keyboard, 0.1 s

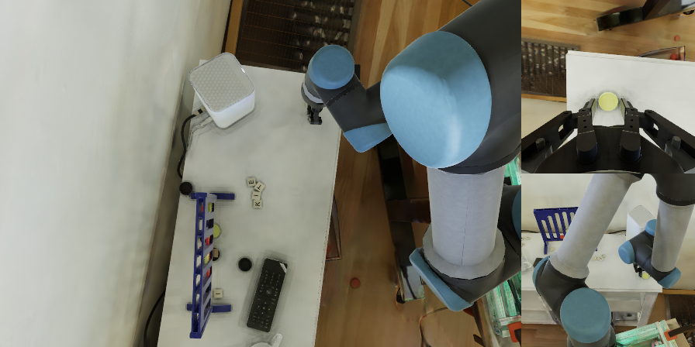R 124 1067 240, 0 100 0, -3 0 -100, 40. Camera 1088, 0 100 7, 100 0 0

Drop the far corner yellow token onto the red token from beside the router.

> x9
